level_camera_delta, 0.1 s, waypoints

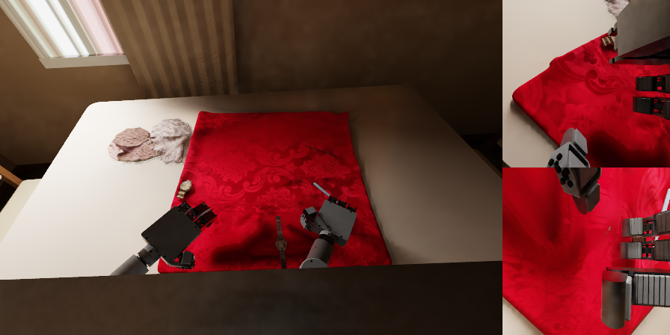R 226 692 311, -10 98 16, -90 -2 -44, 43, tips -59 -65 137, -69 -115 136, -45 -133 134, -6 -90 64. L -178 625 235, -7 100 3, 21 -1 98, 84, tips -58 67 139, -76 160 130, -55 188 129, -11 105 32. Base. Camera 718, -1 78 62, 100 2 0

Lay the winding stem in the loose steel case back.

R500502500500500500504t500500500i500500500m500500500r500500500 L500499500500500499502t500501500i501499500m501499500 B500500500
